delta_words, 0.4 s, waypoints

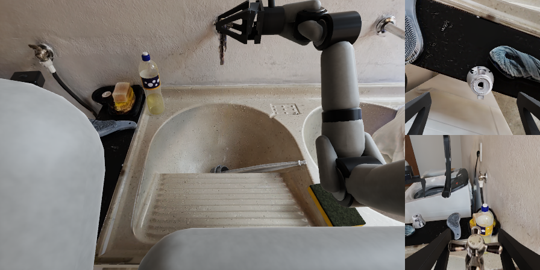R 43 158 518, -99 6 15, 15 2 99, 49. L -363 302 300, 33 94 11, 31 1 -95, 89. Base. Camera 479, -1 72 69, 100 1 0

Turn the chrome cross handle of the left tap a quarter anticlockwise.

R up 1 ccw 17 close 44 L right 0 B500500500
